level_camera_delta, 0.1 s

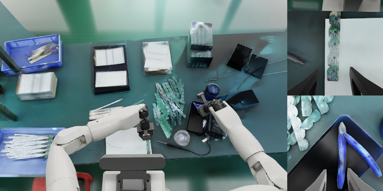R 369 1271 573, -20 92 32, 88 3 47, 29. L 18 1308 397, 11 86 -49, -99 6 -13, 43. Camera 1368, 0 88 47, 100 0 0

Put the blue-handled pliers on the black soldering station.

R507499502499501500501 L505501502502505500499
